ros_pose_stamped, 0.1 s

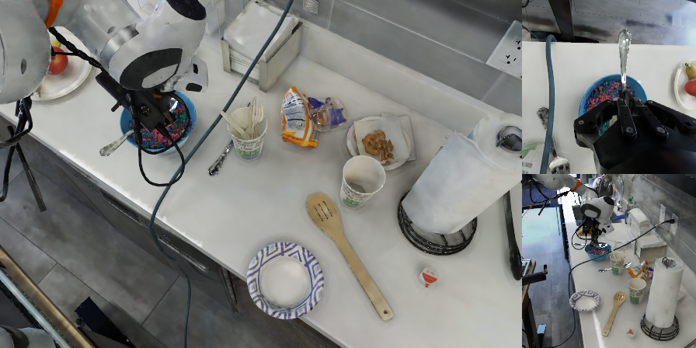R 503 145 104, -29 31 -91, 2 95 31, 9. Camera 269 -390 862, 35 30 -89, 64 -77 0
pose: {position: {x: 0.5025, y: 0.1454, z: 0.1040}, orientation: {x: 0.014, y: -0.976, z: -0.158, w: 0.146}}
gripper: {position: 0.0090}

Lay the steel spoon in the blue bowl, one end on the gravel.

pose: {position: {x: 0.4956, y: 0.1457, z: 0.1098}, orientation: {x: 0.002, y: -0.977, z: -0.155, w: 0.146}}
gripper: {position: 0.0000}
